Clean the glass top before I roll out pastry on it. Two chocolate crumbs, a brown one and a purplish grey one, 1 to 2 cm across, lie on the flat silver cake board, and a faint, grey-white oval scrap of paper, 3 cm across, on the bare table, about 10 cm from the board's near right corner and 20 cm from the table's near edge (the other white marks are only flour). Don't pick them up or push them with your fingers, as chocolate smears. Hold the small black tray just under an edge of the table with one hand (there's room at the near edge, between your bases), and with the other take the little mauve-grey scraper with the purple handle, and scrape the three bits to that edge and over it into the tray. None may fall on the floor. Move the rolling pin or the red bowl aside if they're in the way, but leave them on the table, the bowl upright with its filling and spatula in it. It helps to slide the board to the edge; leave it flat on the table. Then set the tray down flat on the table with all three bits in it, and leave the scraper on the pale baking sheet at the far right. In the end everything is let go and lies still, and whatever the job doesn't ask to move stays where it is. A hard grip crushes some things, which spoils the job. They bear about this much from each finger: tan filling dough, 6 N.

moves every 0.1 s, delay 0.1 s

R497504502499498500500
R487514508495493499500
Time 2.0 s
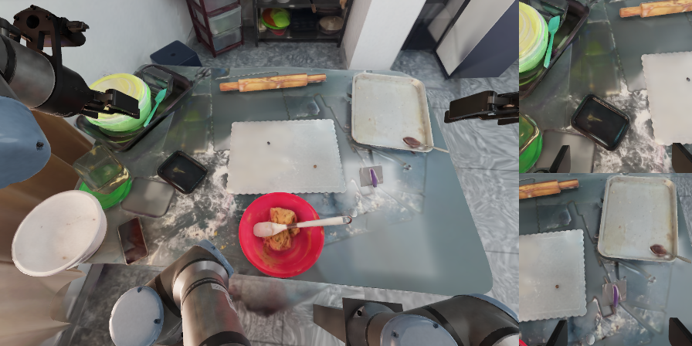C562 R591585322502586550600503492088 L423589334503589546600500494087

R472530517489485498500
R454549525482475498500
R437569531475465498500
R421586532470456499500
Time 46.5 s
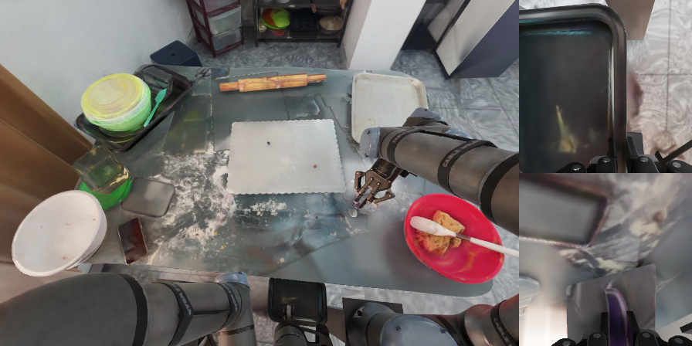C562 R573683316456573448559480422019 L512709233501598518491518402012

R483501483
R482501483
R484501485
R484501484
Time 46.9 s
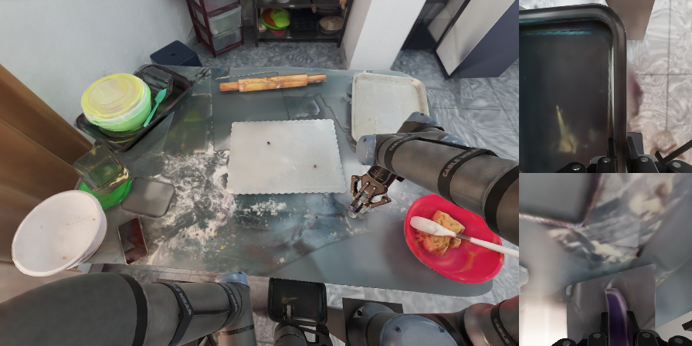C562 R569683312456573448559480422019 L512709233501598518491518402012

R484501484
R483501483
R484501485
R484501484
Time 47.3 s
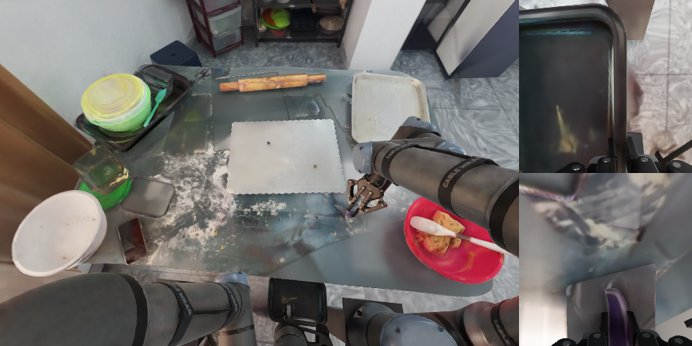C562 R565683309456573448559480422019 L512709233501598518491518402012

R484501484
R483501483500499501490
R485501484
R484501484
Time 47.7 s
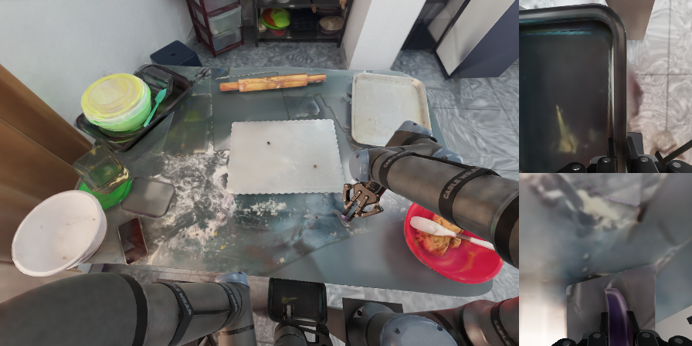C562 R562683305456573448560480422019 L512709233501598518491518402012

R484501483
R483501483500499500490
R484500484
R484500484500498500490
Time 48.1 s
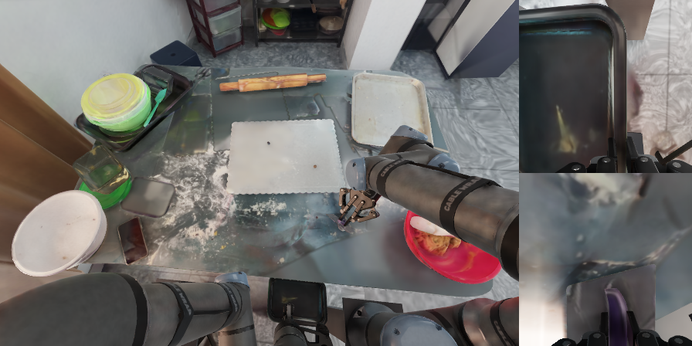C562 R558683301456573448560481423019 L512709233501598518491518402012

R484500483
R483501483
R485501484499498500490
R485501484
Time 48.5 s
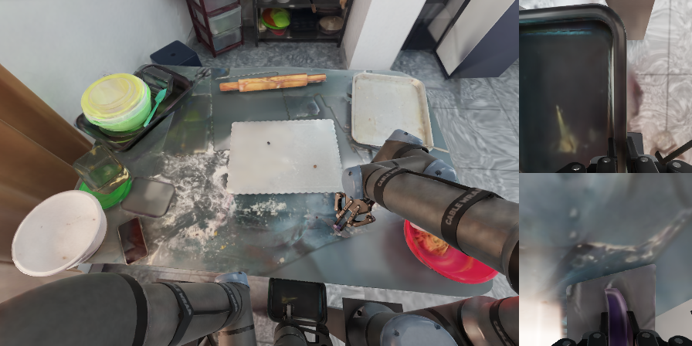C562 R554683298457573447561481423019 L512709233501598518491518402012

R485501483499498500490
R484501482
R485501484500498500490
R485501483
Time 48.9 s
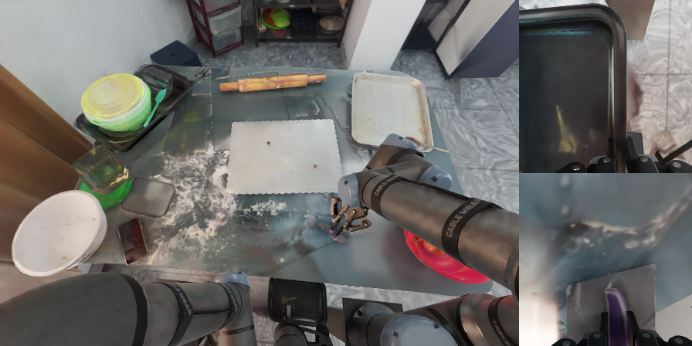C562 R551683294457573446562481424019 L512709233501598518491518402012

R485501483500498500490
R484501482
R485501483500498500490
R485501483500497500490
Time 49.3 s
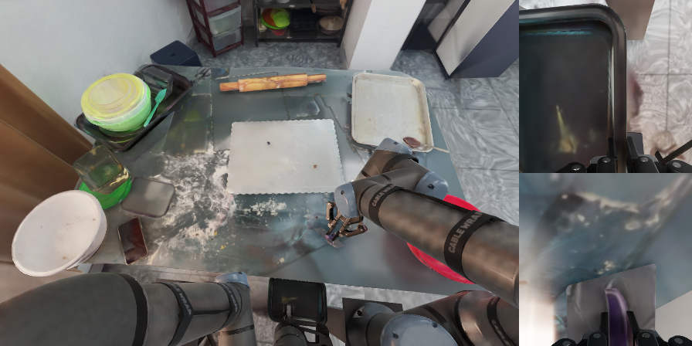C562 R547684290458573446564481425019 L512709233501598518491518402012

R485501482
R485501482500497500490
R486501483
R486500483499497500490
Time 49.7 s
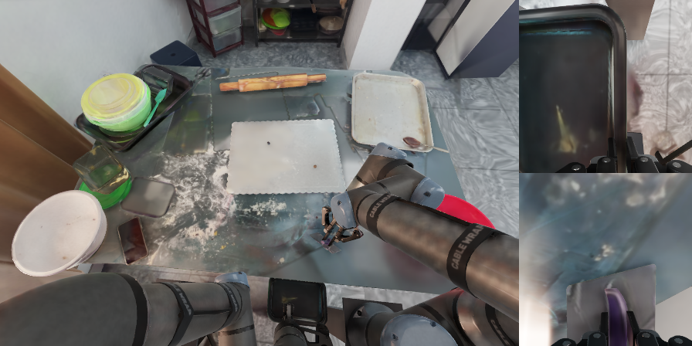C562 R544684286459573445565481427019 L512709233501598518491518402012

R485500482499496500490
R485500481499496500490
R486501483500496500490
R486501482500495500490
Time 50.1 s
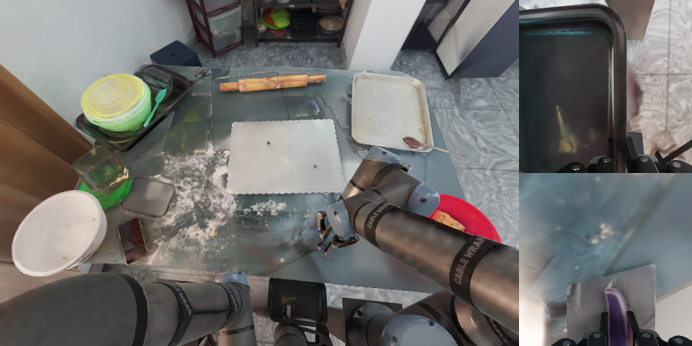C562 R540683282461573444567481429019 L512709233501598518491518402012

R486501482500494500490
R486501481500493500490
R487500482500493500490
R488500481500492500490
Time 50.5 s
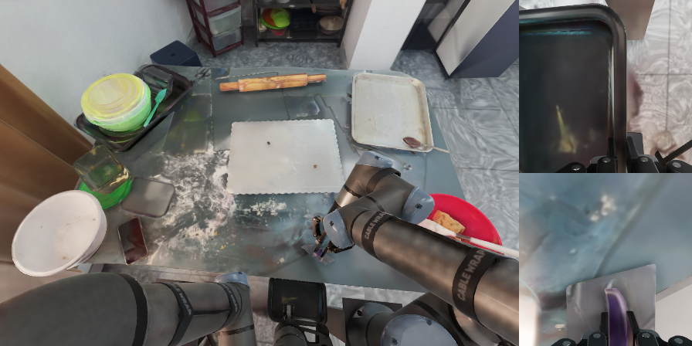C562 R537684278464573442571481432019 L512709233501598518491518402012

R488500480499491500490
R487501479499490500490
R488501481499490500490
R489501480499489500490
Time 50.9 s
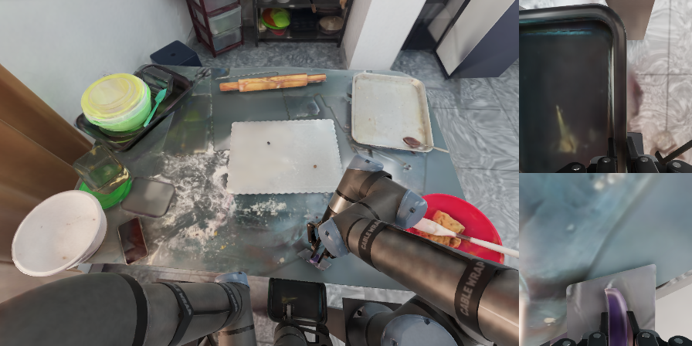C562 R534684274468573440575481437019 L512709233501598518491518402012

R489501479500488500490
R490500478500487500490
R491501479500488499490
R492501479500487499490
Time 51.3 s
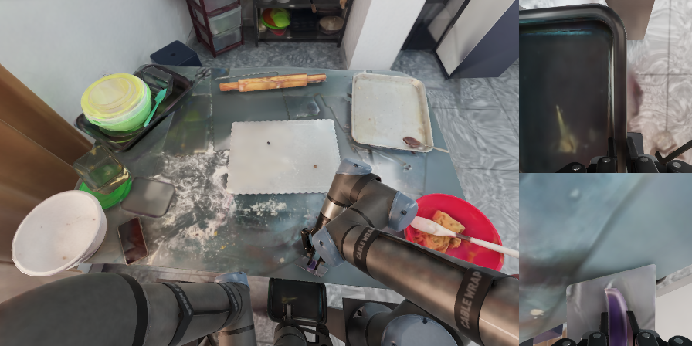C562 R531684269474573437581481445019 L512709233501598518491518402012

R492501478500486499490
R493501479500486500490
R494501479500486500490
R494500480499486500490
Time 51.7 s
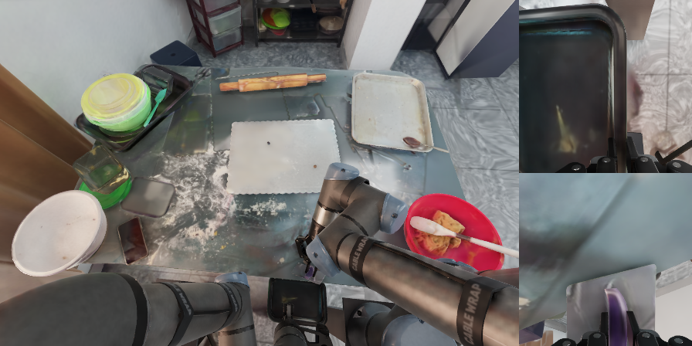C562 R529684264481573435587481454019 L512709233501598518491518402012

R495500481499488500490
R496500482499491500490
R497501484500494500490
R497501484500496499490
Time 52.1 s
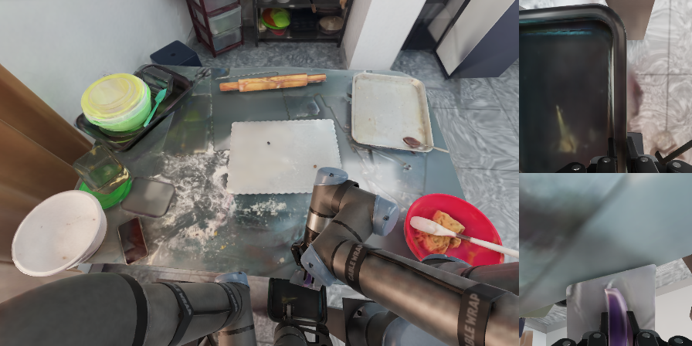C562 R528683260488573433591481463019 L512709233501598518491518402012

R497501485
R497501485
R497501485
R497500485
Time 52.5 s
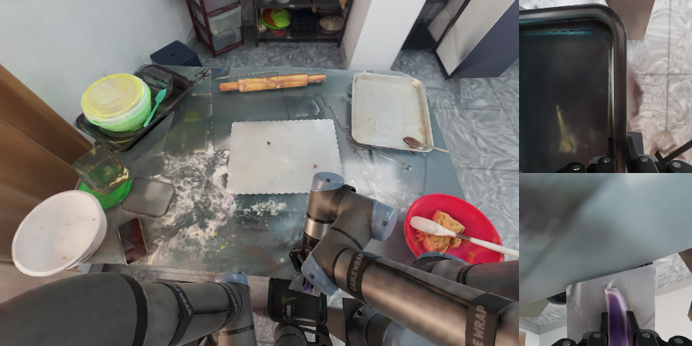C562 R527684256490573433592481465019 L512709233501598518491518402012

R497499487497500501490
R498497488494500502490
R499491492490500502490
R500486495487500503490
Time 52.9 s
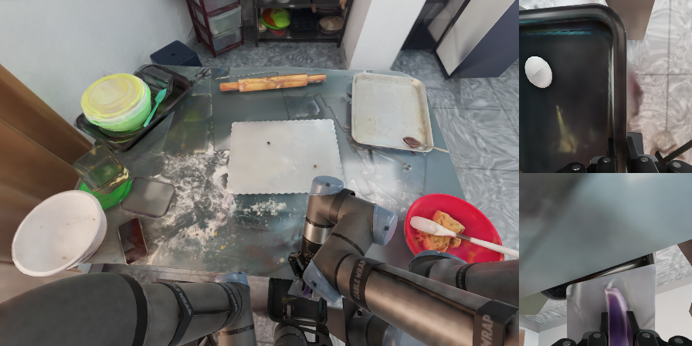C562 R526683253489572431592481466019 L512709233501598518491518402012

R500486498489500502490
R500484500492501502490
R501482502495501501490
R501480502
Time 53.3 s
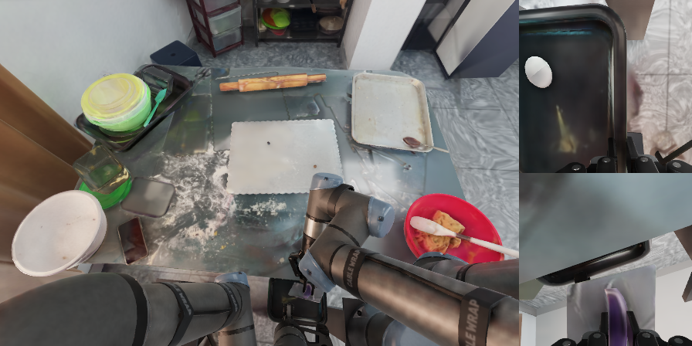C562 R526680253488565425592479467019 L512709233501598518491518402012

R501477503
R501476503
R501476503
R501476503
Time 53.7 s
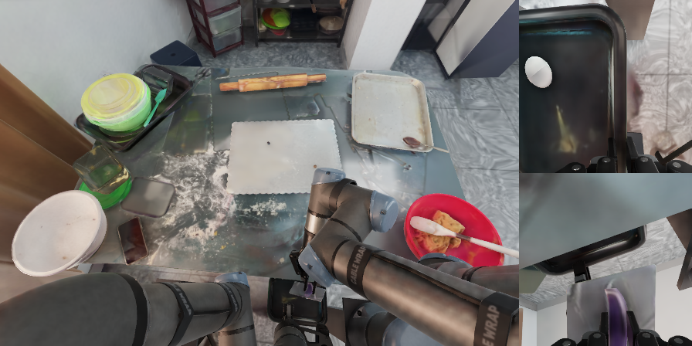C562 R526675253488564424592479467019 L512709233501598518491518402012

R501481502
R501487502
R501492501
R501496500
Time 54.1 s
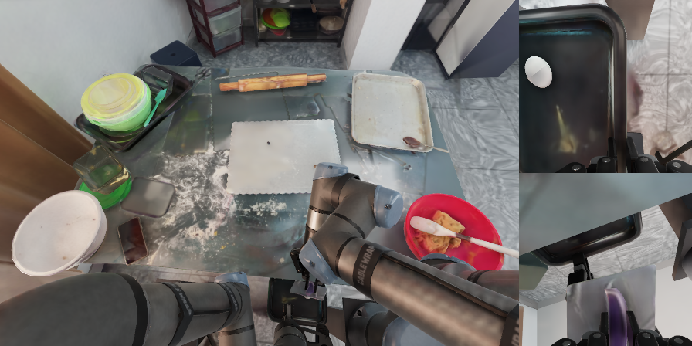C562 R526670254487564424592479467019 L512709233501598518491518402012

hold
hold
hold
hold
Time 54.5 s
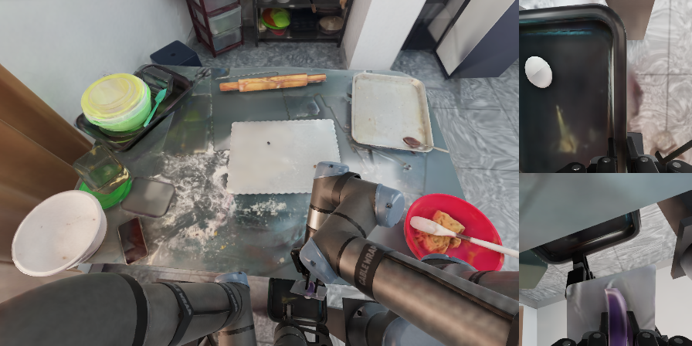C562 R527669254487564424592479467019 L512709233501598518491518402012

hold
R498501505501499500490
R492503520505498501490
R484505544510497502490
R475509575517495504490
R468513608523494505490
R463517641530493505490
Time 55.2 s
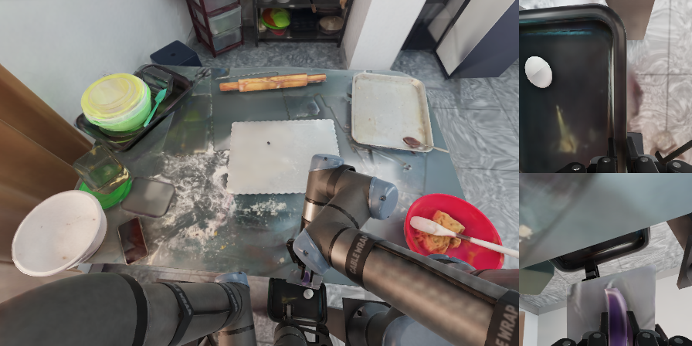C562 R523670263488569429593483468019 L512709233501598518491518402012

R471514618524495504490
R471517641528494503490
R480512606521496502490
R480515636527496501490
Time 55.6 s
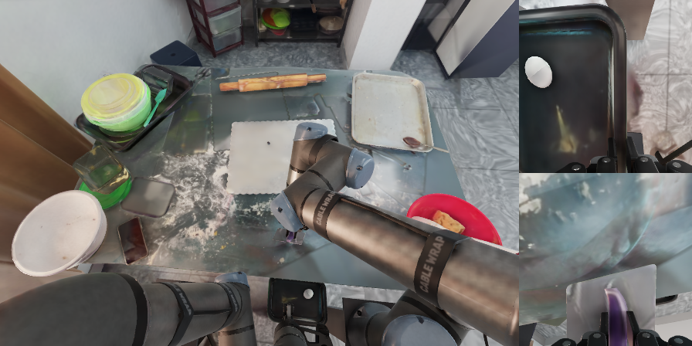C562 R515674293488583445595494470019 L512709233501598518491518402012

R486512605521497500490
R488515640527497499490
R492512609521498499490
R496514644527498497490
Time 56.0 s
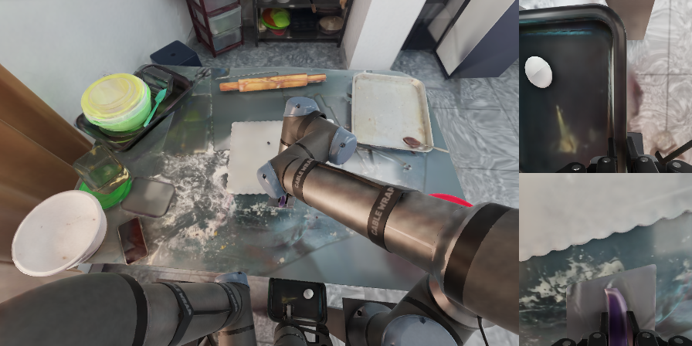C562 R511677322489592462596500473019 L512709233501598518491518402012

R498511612521498497490
R505513644527499496490
R506510610520499496490
R514511638526500495490
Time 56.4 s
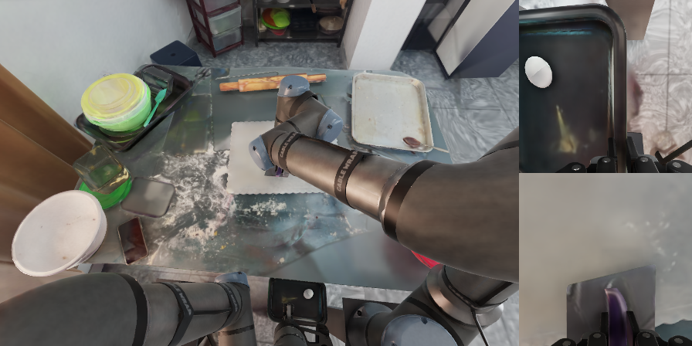C562 R510679353491598481597504475019 L512709233501598518491518402012

R512508605520500495490
R521509628524501494490
R530508641526502492490
R526507614521502493490
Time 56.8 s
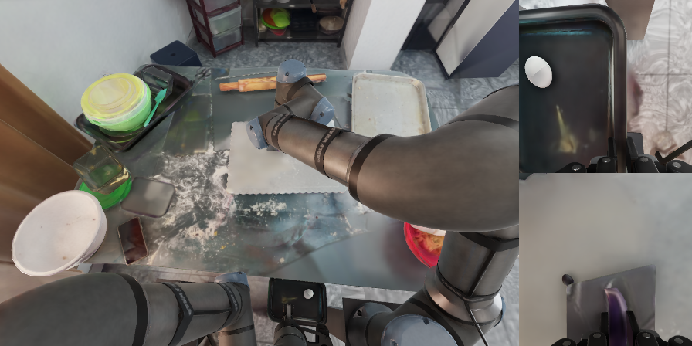C562 R513682382495600500597505475019 L512709233501598518491518402012

R533506618522503492490
R535505609521504492490
R536504598520504492490
R530503578516503494490
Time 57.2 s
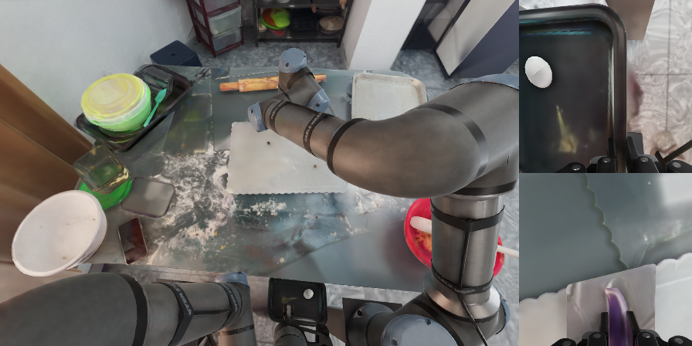C562 R520683411502598519596503474019 L512709233501598518491518402012

R522502552511502495490
R513502531506501497490
R507502516503501498490
R503502508
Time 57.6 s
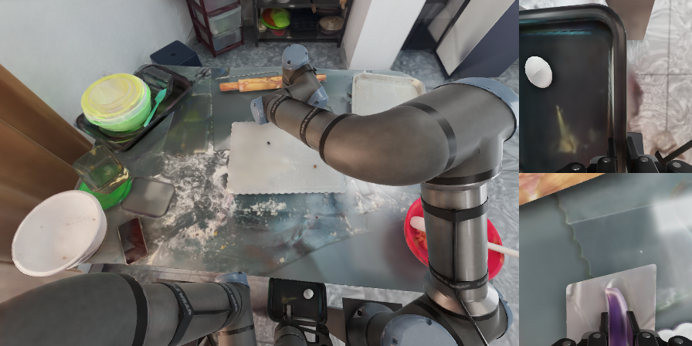C562 R525683426506595530596502472019 L512709233501598518491518402012

R501502504
R500502502
R500501501
hold
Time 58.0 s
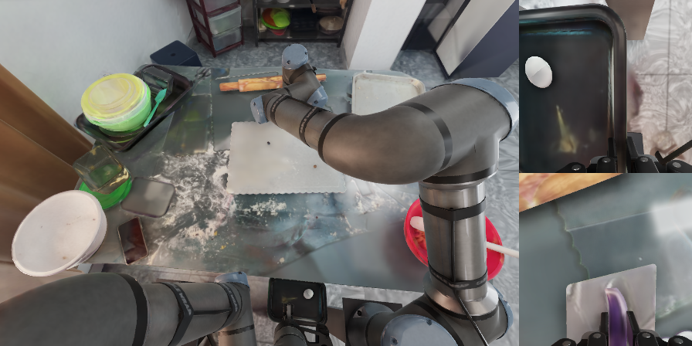C562 R526683428507595530596502472019 L512709233501598518491518402012

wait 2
R500507499
R499520499500498500490
R499527499
R499525498
R499518498
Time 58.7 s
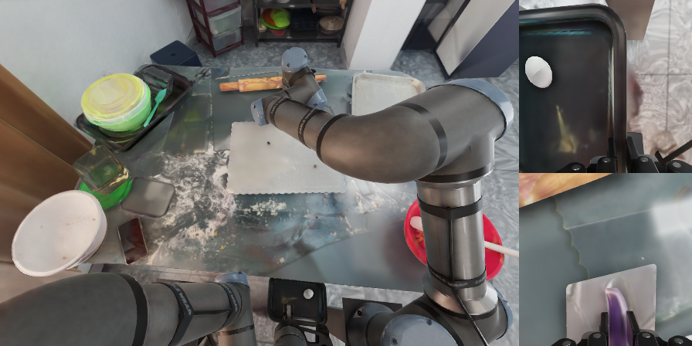C562 R526687428507595531596502472019 L512709233501598518491518402012

R500511498
R500506499
R500503499
R500502499
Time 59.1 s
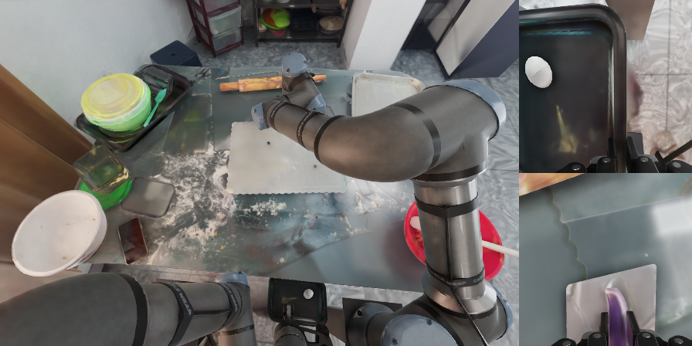C562 R526690428507595531596502473019 L512709233501598518491518402012

hold
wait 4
R499499494
R499499488
R499500482
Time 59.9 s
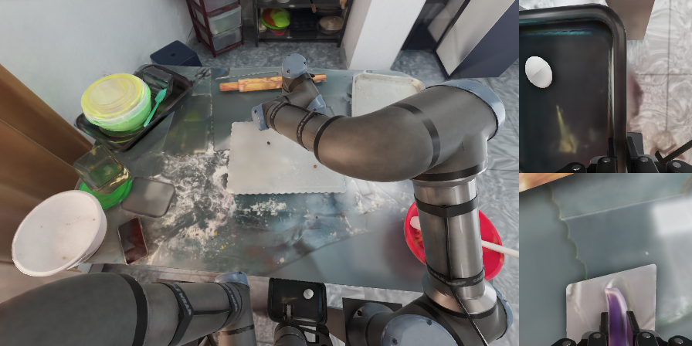C562 R526691427507595530596502473019 L512709233501598518491518402012

R498499481
R498499480
R498498479
R497498478
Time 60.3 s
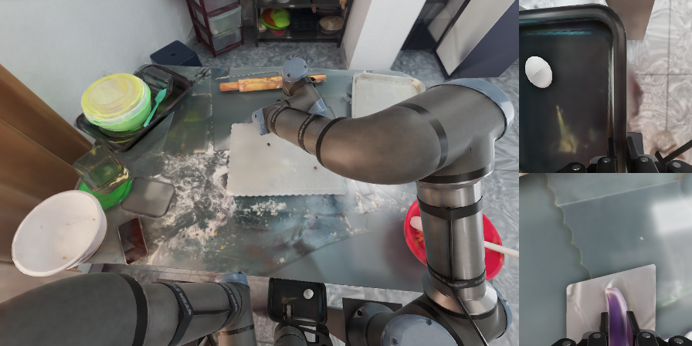C562 R526691423507595530596501473019 L512709233501598518491518402012

R497498480
R497498479500501500490
R497498478
R497498477
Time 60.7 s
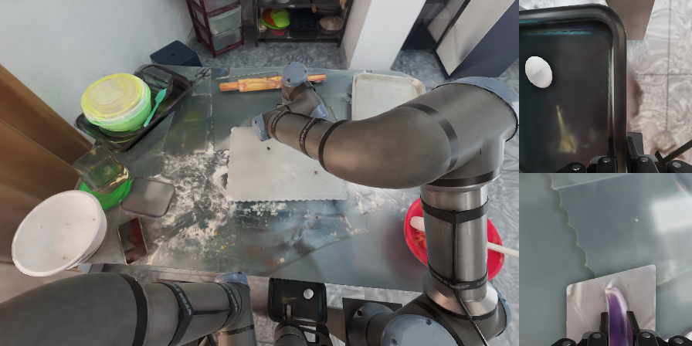C562 R526691418507595530596501473019 L512709233501598518491518402012

R497498479
R497498479
R497498479501501500490
R496498478
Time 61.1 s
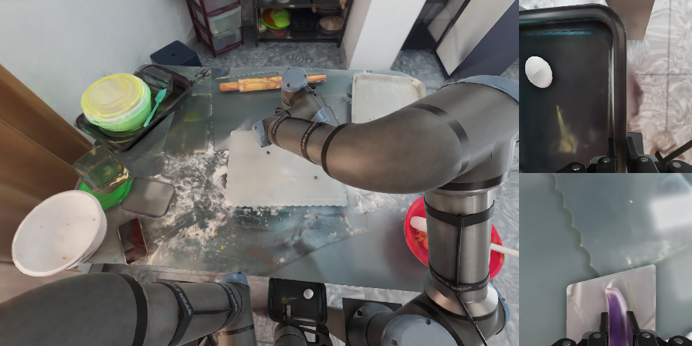C562 R525691412507595530596501472019 L512709233501598518491518402012

R497498480
R497498479
R497497478
R496497477500501500490
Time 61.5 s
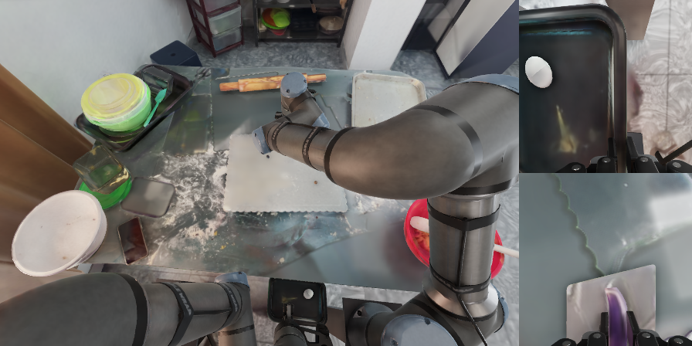C562 R525691407508595530596501472019 L512709233501598518491518402012

R496497479
R496498479
R496498479
R497498478501501500490
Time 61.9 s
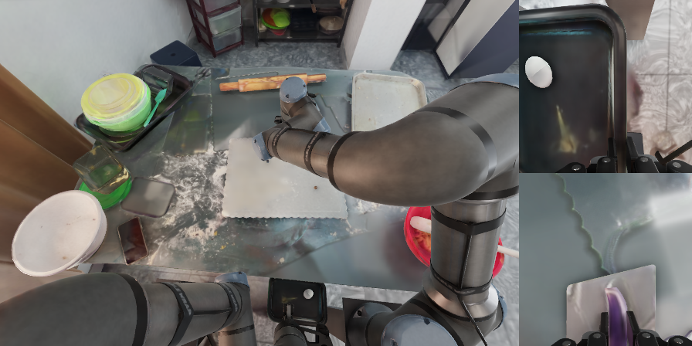C562 R524691402508595530596501471019 L512709233501598518491518402012

R497498480
R497498479
R496498479
R496498478500501501490
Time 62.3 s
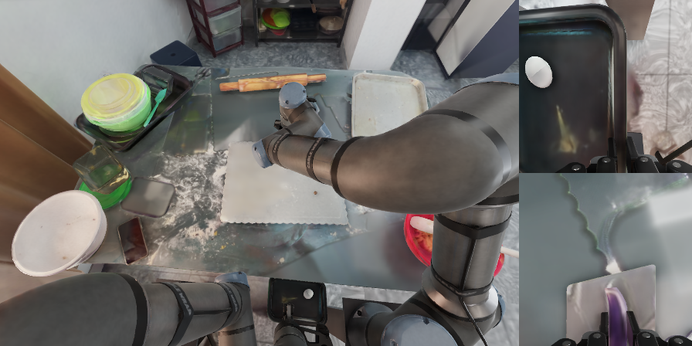C562 R524691397508595530596501470019 L512709233501598518491518402012

R496498480
R496498479
R496498478
R496498477501501500490
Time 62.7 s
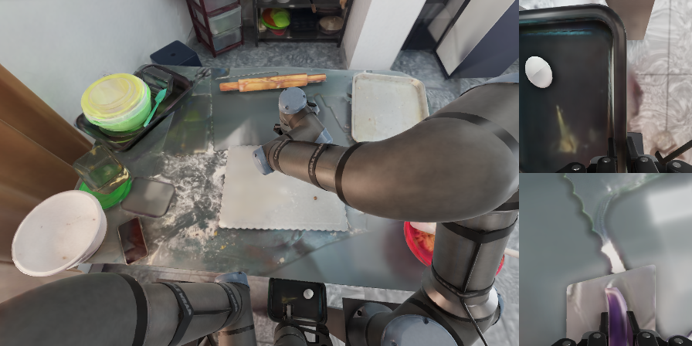C562 R523691391508595530595501470019 L512709233501598518491518402012

R496498479
R496498479
R496498479
R496498478
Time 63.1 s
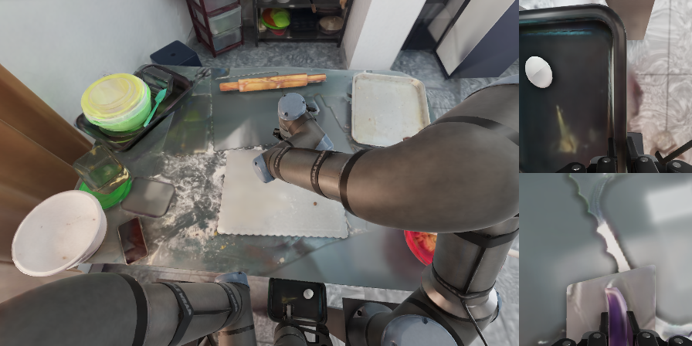C562 R522691386508595530595501469019 L512709233501598518491518402012

R497498480
R496498479500501500490
R496498479
R496498478
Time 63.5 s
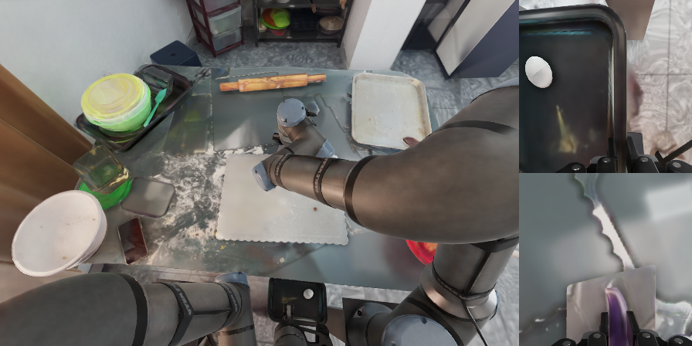C562 R522691381509595530595501469019 L512709233501598518491518402012

R496498480
R496498479
R496498479501501500490
R496498477
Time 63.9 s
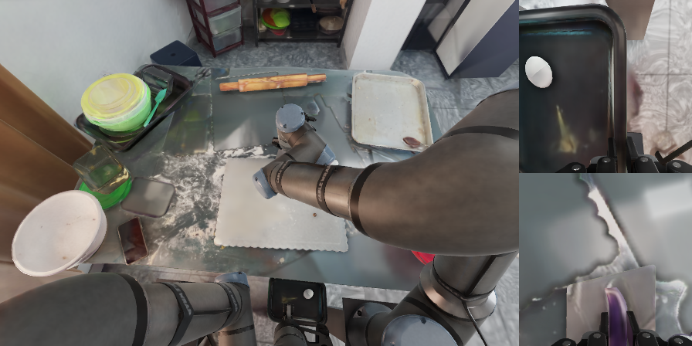C562 R521691376509595530595501468019 L512709233501598518491518402012

R496498480
R496498479
R496498479500501501490
R496499478
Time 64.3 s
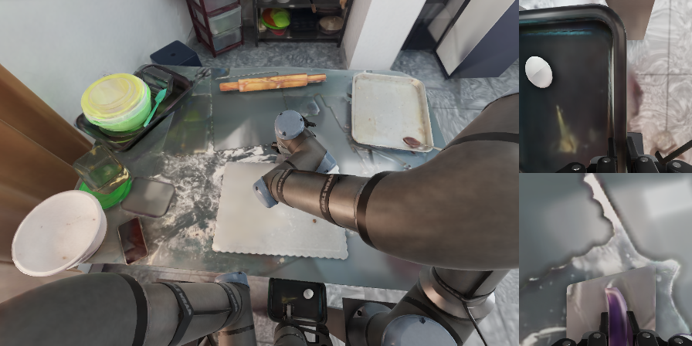C562 R520691370509595530595501467019 L512709233501598518491518402012

R496499480
R495499479
R495499478
R495498477
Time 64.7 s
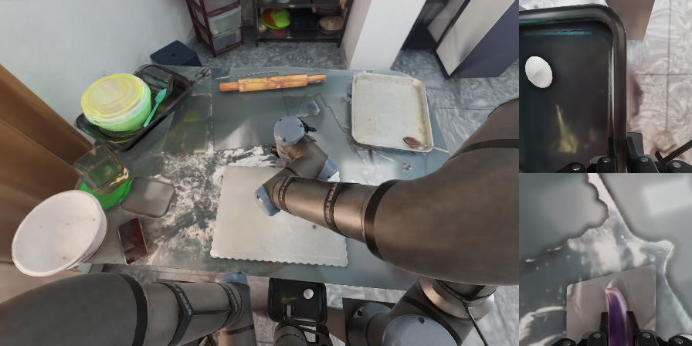C562 R520691365509595530594502467019 L512709233501598518491518402012

R496498479501501500490
R495498479
R495498479
R494499478
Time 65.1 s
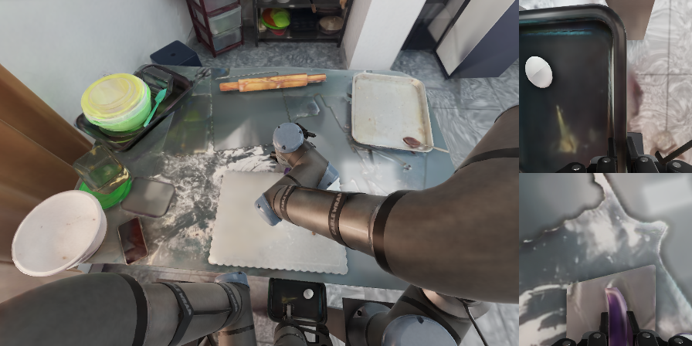C562 R519691360509595530594502466019 L512709233501598518491518402012

R495499480
R495499480
R494499479
R494498478
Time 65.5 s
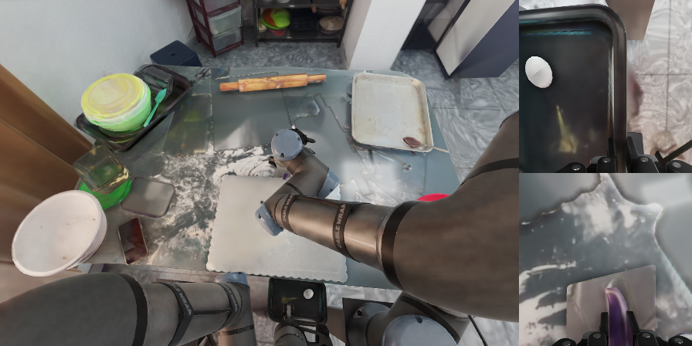C562 R518691355509595530594502466019 L512709233501598518491518402012

R494498480
R496492486
R497487493
R499481497
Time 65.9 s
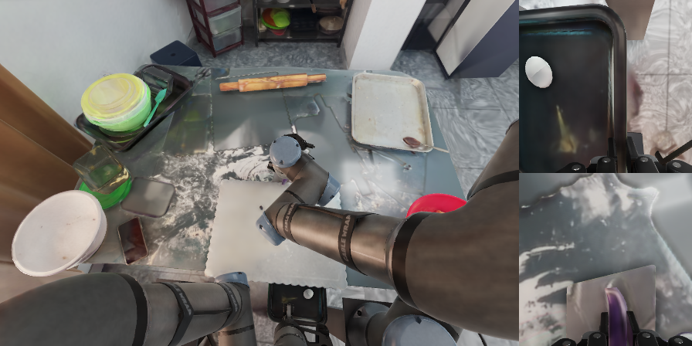C562 R517691350509595530594502466019 L512709233501598518491518402012

R499478500
R499475502
R499480503
R499479503
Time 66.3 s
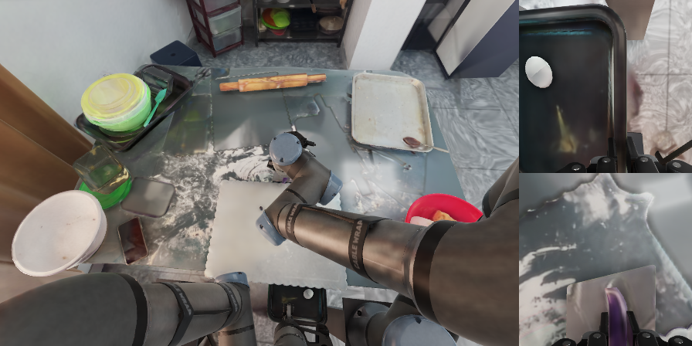C562 R517686350509595530594502466019 L512709233501598518491518402012

R500479504
R500477504
R500475504
R500474504
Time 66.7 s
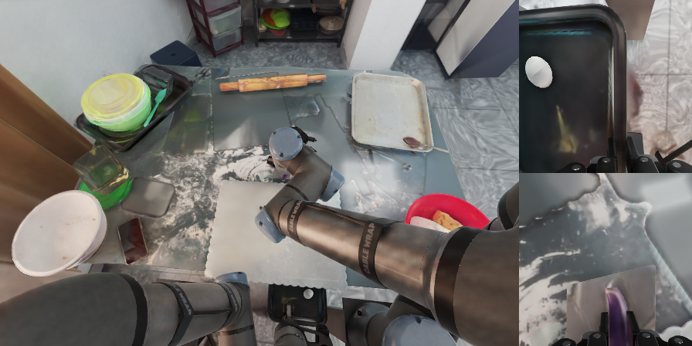C562 R517682350509595530594502466019 L512709233501598518491518402012

R500479503
R500485503
R500491502
R499495502
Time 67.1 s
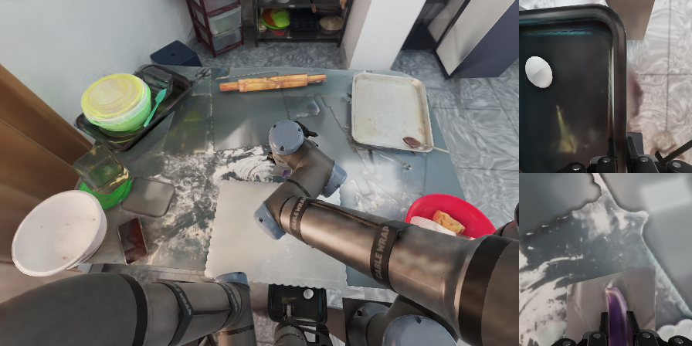C562 R517677351509595530594502466019 L512709233501598518491518402012

R499496501
R499497501
R499498501
hold
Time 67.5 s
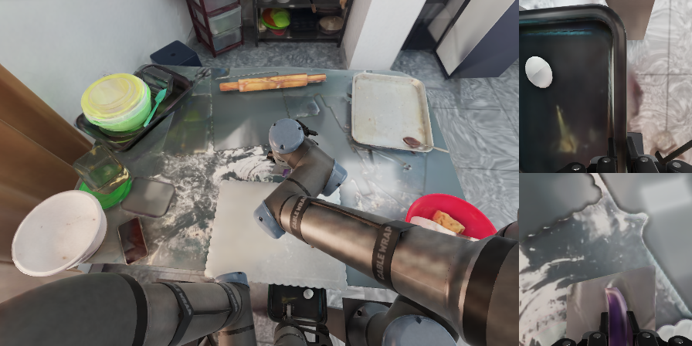C562 R517676351509595530594502466019 L512709233501598518491518402012

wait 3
R499501499499499499490
R495503497496496497490
R489506494492491494490
R481509489487485490490
